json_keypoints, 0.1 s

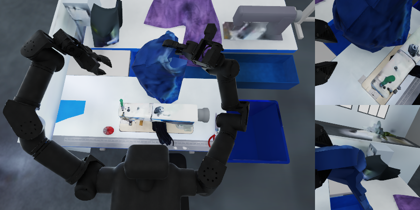R 613 -89 482, 53 72 -45, 0 -53 -85, 38. L 517 215 437, 17 -33 -93, -61 70 -36, 39. Camera 68 -50 1209, 31 1 -95, 0 -100 -1
{"right": {"points": [549.4, -175.6, 535.5, 612.6, -73.7, 506.5, 612.9, -104.1, 457.4]}, "left": {"points": [495.9, 254.5, 548.7, 498.4, 235.8, 426.5, 534.6, 194.3, 447.9]}}

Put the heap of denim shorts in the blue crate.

{"right": {"points": [550.1, -188.2, 538.7, 617.5, -99.2, 493.6, 617.1, -109.8, 476.6]}, "left": {"points": [496.1, 254.5, 548.5, 498.4, 236.1, 426.2, 535.1, 194.0, 447.9]}}
